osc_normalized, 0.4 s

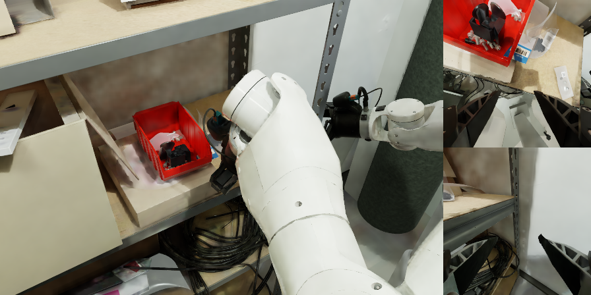R 354 -241 -48, 94 -1 -33, -1 -100 -2, 78. L 381 99 49, 30 -29 -91, -23 -95 23, 63. Camera 159 566 599, 35 -65 -68, -88 -48 0

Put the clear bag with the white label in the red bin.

[0.000, 0.000, 0.000, 0.000, 0.000, 0.000, -1.00, -0.020, -0.314, -0.080, 0.059, 0.238, 0.113, -0.64]
